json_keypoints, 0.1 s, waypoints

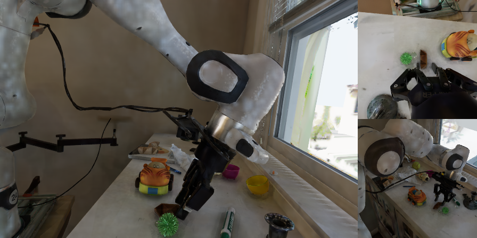R 448 -174 19, -41 11 -90, 21 98 2, 47. Camera 329 -562 266, 24 96 -14, 97 -23 8
{"arm": {"points": [497.5, -187.0, 128.1, 441.1, -206.4, 18.7, 455.1, -141.3, 20.2]}}

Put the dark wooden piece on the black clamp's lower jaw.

{"arm": {"points": [491.2, -187.2, 126.2, 434.9, -210.2, 17.6, 447.7, -145.0, 17.4]}}
